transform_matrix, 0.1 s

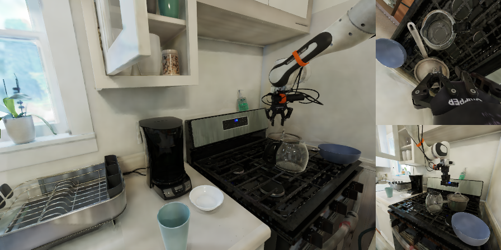R 535 -195 241, 3 -9 -100, 66 75 -4, 45. Camera 50 669 453, 85 -48 -22, -50 -87 -4
matrix: -0.749 0.662 0.034 0.535 0.658 0.748 -0.088 -0.195 -0.083 -0.044 -0.996 0.241; gripper: 0.045

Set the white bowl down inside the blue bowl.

matrix: -0.923 0.370 0.102 0.507 0.351 0.922 -0.161 -0.108 -0.154 -0.113 -0.982 0.238
